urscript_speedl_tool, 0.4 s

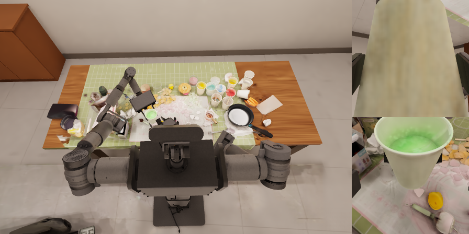R -137 1022 519, -46 55 70, 84 0 55, 78. L -180 1073 586, 46 55 -70, 83 1 55, 64. Camera 1255, -1 88 47, 100 2 0

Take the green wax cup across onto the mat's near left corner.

speedl(in_tool([0.010, 0.002, -0.006, 0.00, 0.00, 0.00]), a=5) # right
rq_move(1) # right
speedl(in_tool([0.002, -0.001, -0.006, 0.00, 0.00, 0.00]), a=5) # left
rq_move(55) # left
